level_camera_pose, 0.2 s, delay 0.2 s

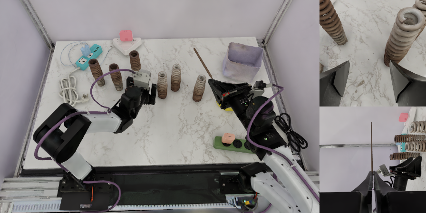R 175 634 453, -37 1 93, 1 100 -1, 3. L -64 823 561, 29 25 92, 95 3 -31, 69. Camera 936, -1 87 49, 100 1 0
R544658363463501593501600499003 L484706390529525592595503469069

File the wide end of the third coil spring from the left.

R544658363463501593501600499000 L474703402483522596598501518070
